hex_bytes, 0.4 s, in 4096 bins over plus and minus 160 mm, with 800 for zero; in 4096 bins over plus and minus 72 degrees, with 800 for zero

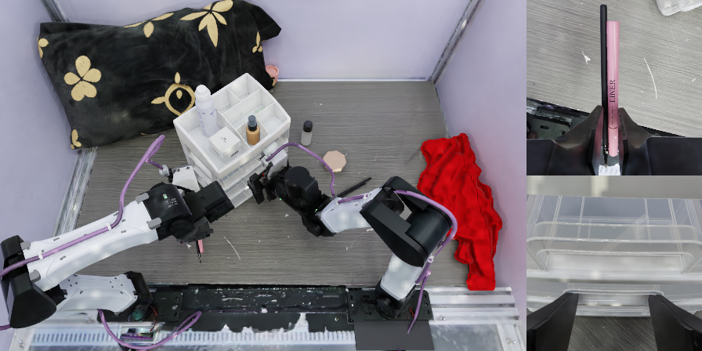R -24 872 498, -64 26 72, 75 -1 66, 66. L -169 815 321, -13 87 48, 97 0 26, 14. Camera 966, -1 87 49, 100 1 0

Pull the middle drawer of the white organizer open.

7F17EE6BE7FD8198021AD800800800800800800FFF
